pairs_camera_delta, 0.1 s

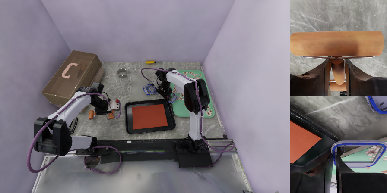R 160 20 935, -1 55 83, 65 -63 43, 8. L -258 101 825, 32 47 82, 6 86 -51, 23. Camera 862, 2 -50 -86

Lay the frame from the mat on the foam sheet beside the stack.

R: position x=+74 y=-49 z=+17 rotation rx=+2.0 ry=-13.1 rz=-21.2 grip=-8 | L: position x=+0 y=+0 z=+0 grip=-23
